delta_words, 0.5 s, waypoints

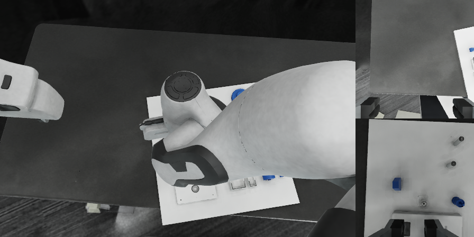R 10 736 235, 0 100 0, 98 0 19, 21. L -298 482 188, -1 100 1, 100 1 -6, 78. Camera 807, 0 94 35, 100 0 0

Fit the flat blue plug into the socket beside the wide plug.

R left 35 down 19 away 36 ccw 1 open 2
